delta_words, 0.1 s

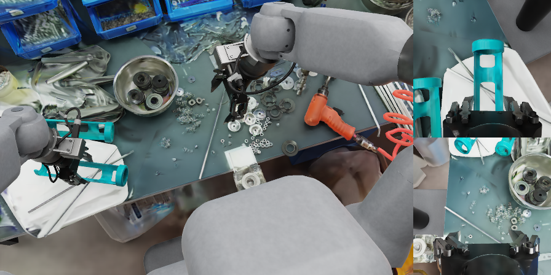R 29 912 385, -33 94 -12, -33 0 94, 88. L -306 1031 251, 17 99 -3, -14 0 -99, 52. Camera 1076, 0 95 32, 100 0 0

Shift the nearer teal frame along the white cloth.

R right 0 tipaway 0 L up 6 close 17
